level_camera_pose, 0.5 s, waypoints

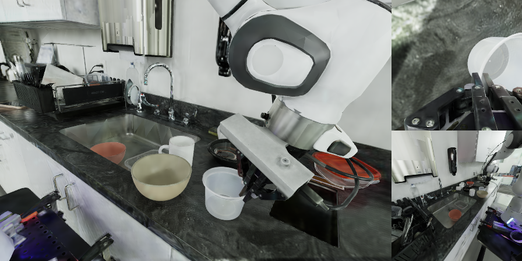R 128 264 331, -18 95 25, -56 -30 77, 6. Camera 490, 3 36 93, 100 -8 0
R532566333482595525444470577006

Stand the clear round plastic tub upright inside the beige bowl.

R522540335482595525444470577000
